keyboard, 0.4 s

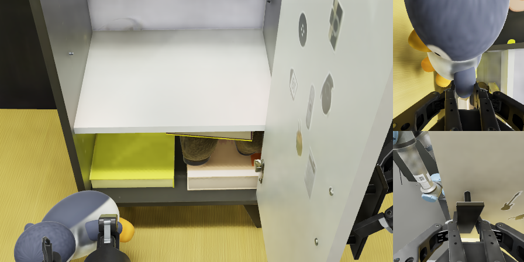R 182 489 348, -76 64 -6, -8 -1 100, 32. L -148 779 523, -11 43 90, 4 -90 43, 33. Camera 1013, 0 72 70, 100 0 0

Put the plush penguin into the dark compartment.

R> x32 L> d60 r34 w6 i19 e3 l11 x33
